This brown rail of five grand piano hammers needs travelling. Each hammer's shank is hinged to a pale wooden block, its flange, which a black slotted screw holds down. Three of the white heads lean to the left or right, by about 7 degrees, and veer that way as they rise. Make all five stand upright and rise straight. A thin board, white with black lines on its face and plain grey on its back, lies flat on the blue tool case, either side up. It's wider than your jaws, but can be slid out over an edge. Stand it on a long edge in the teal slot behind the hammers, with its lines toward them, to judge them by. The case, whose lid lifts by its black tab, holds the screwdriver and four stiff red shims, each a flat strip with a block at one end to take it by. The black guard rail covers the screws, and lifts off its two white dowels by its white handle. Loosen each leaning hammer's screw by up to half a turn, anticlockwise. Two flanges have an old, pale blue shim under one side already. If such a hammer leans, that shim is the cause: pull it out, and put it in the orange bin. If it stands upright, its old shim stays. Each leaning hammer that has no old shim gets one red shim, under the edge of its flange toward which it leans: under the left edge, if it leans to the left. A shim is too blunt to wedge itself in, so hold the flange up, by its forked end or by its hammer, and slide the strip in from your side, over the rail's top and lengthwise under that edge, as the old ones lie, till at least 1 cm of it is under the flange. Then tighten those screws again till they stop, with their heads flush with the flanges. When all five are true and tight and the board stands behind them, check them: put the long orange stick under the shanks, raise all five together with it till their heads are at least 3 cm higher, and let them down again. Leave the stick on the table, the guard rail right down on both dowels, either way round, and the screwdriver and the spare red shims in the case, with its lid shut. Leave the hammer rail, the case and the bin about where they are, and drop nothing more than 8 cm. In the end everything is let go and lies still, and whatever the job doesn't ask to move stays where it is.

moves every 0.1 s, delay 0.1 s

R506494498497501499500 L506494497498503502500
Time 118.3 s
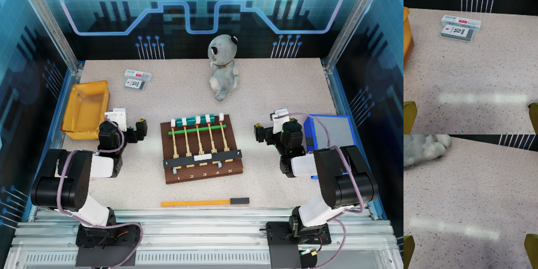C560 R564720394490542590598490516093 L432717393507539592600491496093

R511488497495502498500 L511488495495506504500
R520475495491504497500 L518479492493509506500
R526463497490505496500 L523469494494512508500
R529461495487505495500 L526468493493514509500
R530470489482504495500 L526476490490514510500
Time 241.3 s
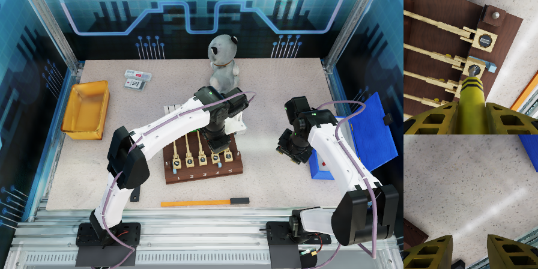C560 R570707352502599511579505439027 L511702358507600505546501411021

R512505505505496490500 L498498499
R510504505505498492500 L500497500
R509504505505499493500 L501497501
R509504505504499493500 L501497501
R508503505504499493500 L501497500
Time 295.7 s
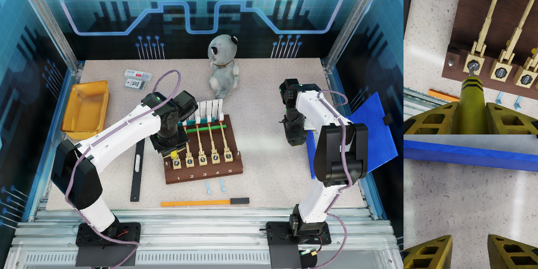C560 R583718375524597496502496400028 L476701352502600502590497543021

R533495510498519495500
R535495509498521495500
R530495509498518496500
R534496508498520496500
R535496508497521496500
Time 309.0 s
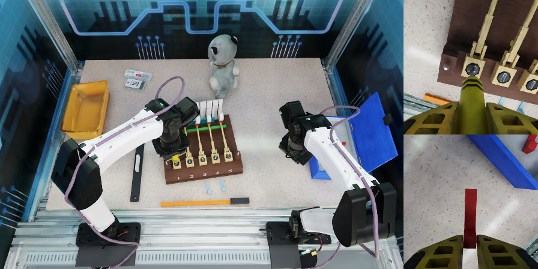C560 R576710354521596517568498426009 L477706351502600503590497543021

R489497500506491503492
R491497502506493503492
R493498503505495503492
R493499503505496503492
R493499503505496503492
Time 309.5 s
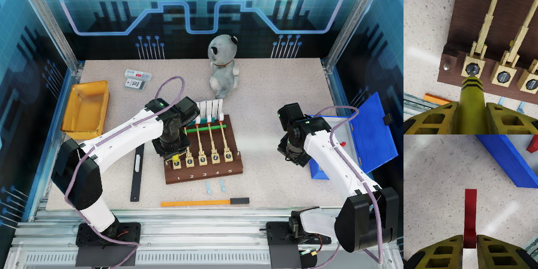C560 R575710353520596519572498430009 L477706351502600503590497543021

R493499503505497503492
R494498504505497503492
R496498505504498502492
R497499505503499501492
R498500504
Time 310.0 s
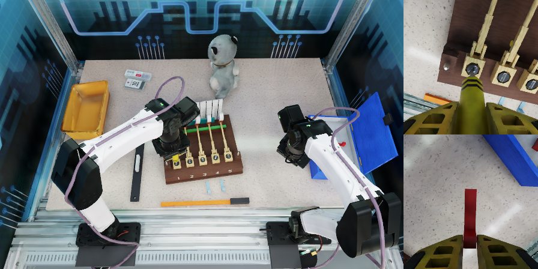C560 R574709352518596521573501432009 L477706351502600503590497543021

R499500502
hold
hold
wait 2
L500501500500520501490
L500500500501539502490
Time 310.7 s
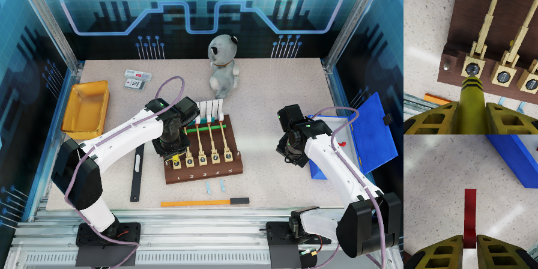C560 R573709353517596523574503433009 L477706351502600503591497542021

L500501500502555502490
L500501500502563503490
L500501501502567503490
L501501501502569503490
L501501501502570503490
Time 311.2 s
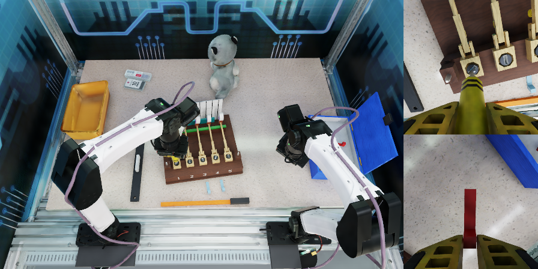C560 R573709353517596523574503433009 L477706351502600503598499479021

L501502501502570502490
L502502501502571502490
L502502500502571502490
L503502500501571502490
L502502500501571502490
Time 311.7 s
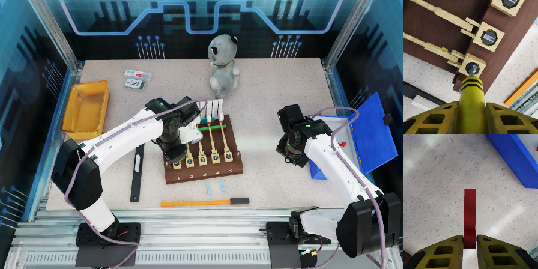C560 R573709353517596523574503433009 L477706352501600504550503413021

L503502499501572502490
L503502499501572502490
L503502499500558502490
L502502498500545501490
L502502498500534501490
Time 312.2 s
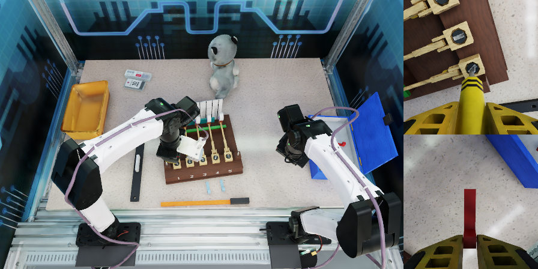C560 R573709353517596523574503433009 L477706352501600504474504404021

L502502498499528500490
L502502498499525500490
L502502498499524500490
L502502497499523501490
L502502498499523501490
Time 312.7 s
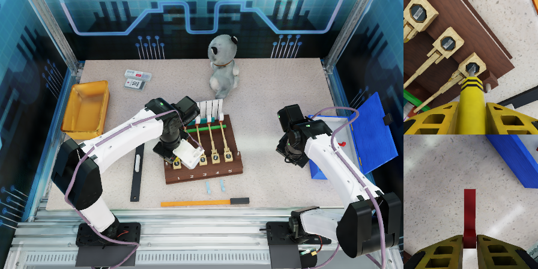C560 R573709353517596523574503433009 L477706352501600504443504418021

L501502498499523501490
L501502497499523500490
L501503497499523500490
L501503497499522501490
L501503497499522501490
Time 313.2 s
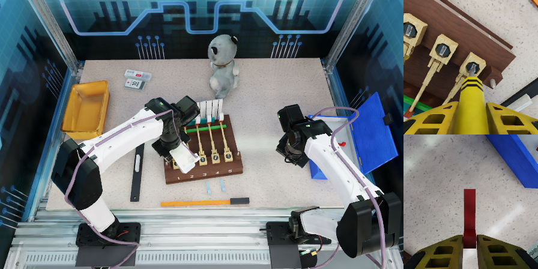C560 R573709353517596523574503433009 L477706352501600505424504435021

L501503497499522501490
L501503497499523501490
L501503497499523501490
L501504497499517500490
L500504496498510500490
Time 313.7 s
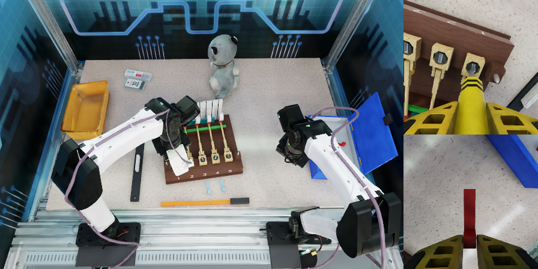C560 R573709353517596523574503433009 L477705352502600505410504457021

L500504496498505500490
L500504496498503500490
L500504496
L500504496
L500504497
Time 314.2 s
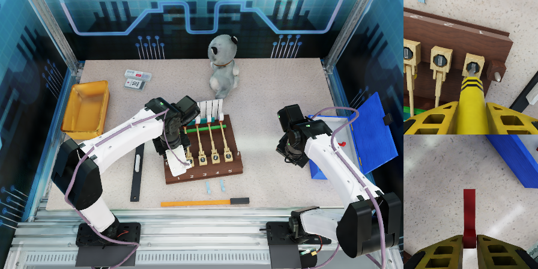C560 R573709353517596523574503433009 L477705352502600505407503463021

L500504497
L500502498
L500500498
L500498499
L500497499
L500496499498497500490
L500496499498495500490
L500496499498490499490
L501496500498485499490
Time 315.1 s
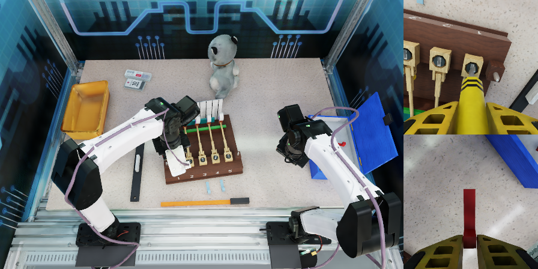C560 R573709353517596523574503433009 L477705352501600504407503463021

L502496501499479498490
L502496501498474498490
L503496501498472497490
L503496501498471497490
L503496501499471497490
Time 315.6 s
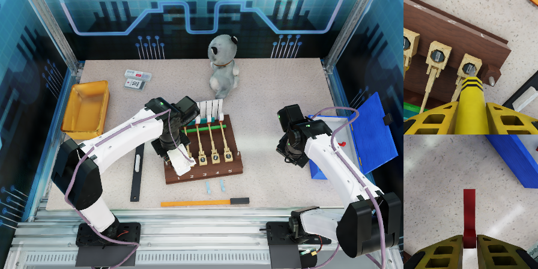C560 R573709353517596523574503433009 L477705351501600503417502444021

L503496501499472497490
L503497501499474497490
L502497501499474496490
L502497501499478496490
L502497501499481497490
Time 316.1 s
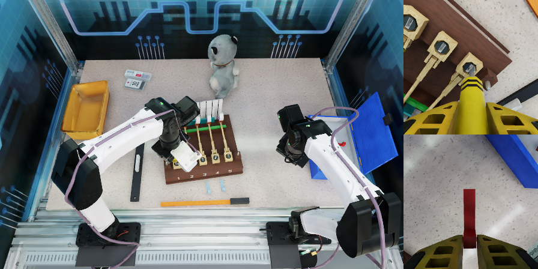C560 R573709353517596523574503433009 L476705351501600503436503424021

L503497501499486497490
L503497501499490497490
L503497501499493497490
L502497501499495497490
L503497501499495497490
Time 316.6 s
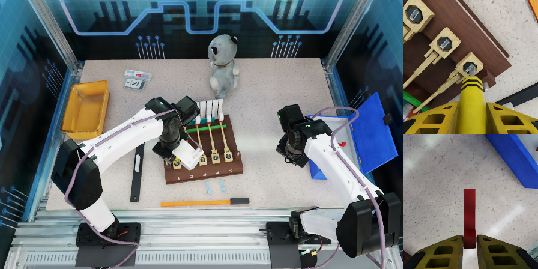C560 R573709353517596523574503433009 L476705351501600503444503417021

L503497501499496497490
L503497501500497497490
L502497501500498498490
L502497501
L502497502
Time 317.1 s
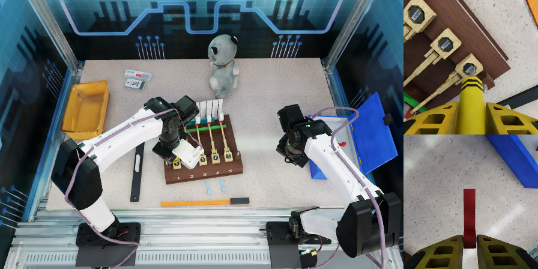C560 R573709353517596523574503433009 L477705351502600502447503415021

L502497502
L501497502
hold
L499500501501499500490
L499501502500497500490
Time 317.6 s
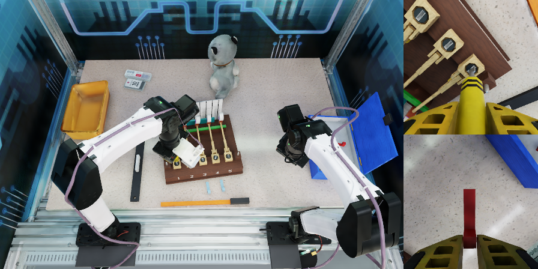C560 R573709353517596523574503433009 L477705352503600502447504415021

L499501501
hold
hold
hold
L500502501
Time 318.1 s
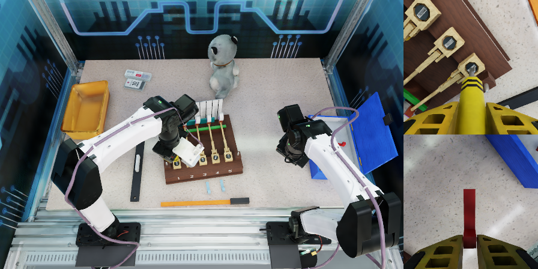C560 R573709353517596523574503433009 L477705352503600502449504414021

L499503501
L499504501
L500506501
L500508500
L500510500
L500510500
L499510500
L500508500
L499508499
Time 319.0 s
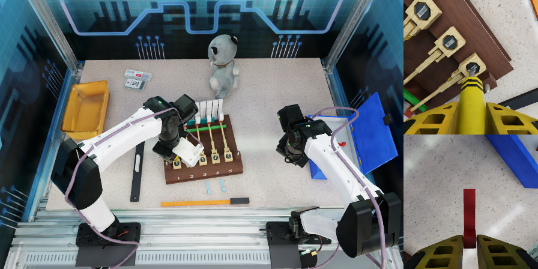C560 R573709353517596523574503433009 L477705352503600503450504414021

L499508499
L499508499
L500506500
L500503500
L500502500
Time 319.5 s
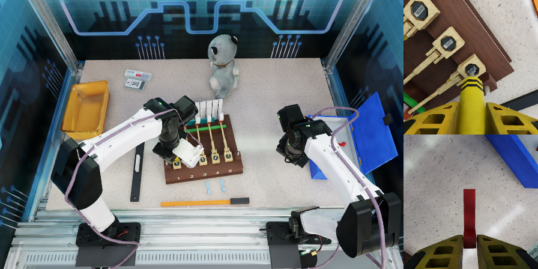C560 R573709353517596523574503433009 L477707352503600503450504414021

L500502500
L500502500
L500502500
L500502500
L500502500501506500490
L499502499501512501490
L499502499501518501490
L500502500501521501490
L500502500501523502490
L500502500501524502490
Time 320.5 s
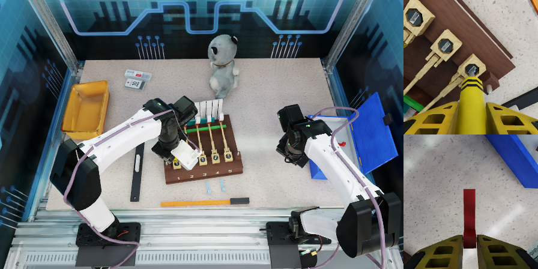C560 R573709353517596523574503433009 L477707352504600503439505421021

L500502500501524502490
L500500500500500500490
L500500500500500500490
hold
hold
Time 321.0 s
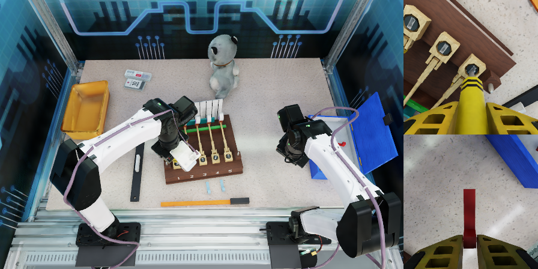C560 R573709353517596523574503433009 L477707352504600503434505425021

hold
L500500500500498500490
L500500500500494500490
L500499500500490499490
L500498500500487499490
L499496499501489498490
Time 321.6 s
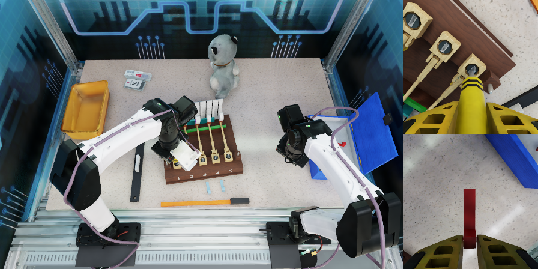C560 R573709353517596523574503433009 L477707352504600503438505422021

L499493499501492498490
L498490498502495497490
L498488498503496497490
L498485498503497496490
L498483498504497496490
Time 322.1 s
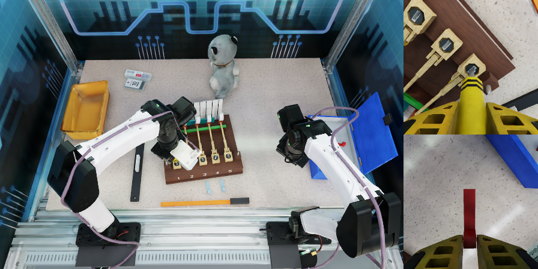C560 R573709353517596523574503433009 L476706352505600505443507418021

L498485498503498497490
L498488498502498498490
L499491499
L499492499
L499492499
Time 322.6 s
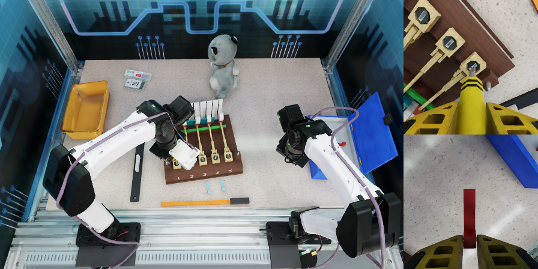C560 R573709353517596523574503433009 L476704352507599507444510418021

L499492499
L499492499
L499493499
L499495499
L499496499
L500497500
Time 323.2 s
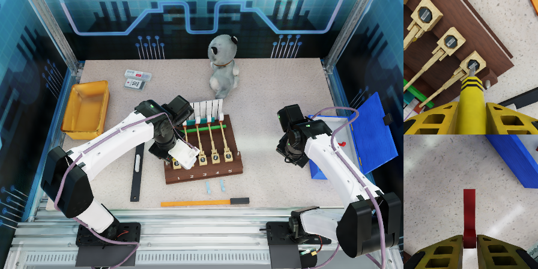C560 R573709353517596523574503433009 L476703351508599508445511417021

L501497501
L501497501
hold
hold
hold
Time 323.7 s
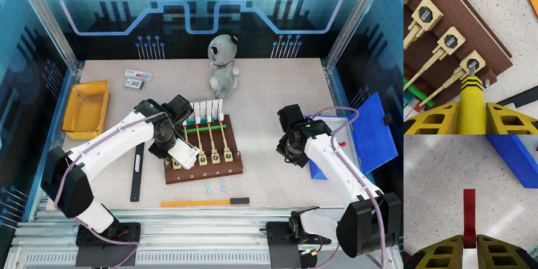C560 R573709353517596523574503433009 L476702351508599508445511417021

L506498502
L512497503500501501490
L525495506500502502490
L535499507498503505490
L532506505496503507490
L528511504495502507490
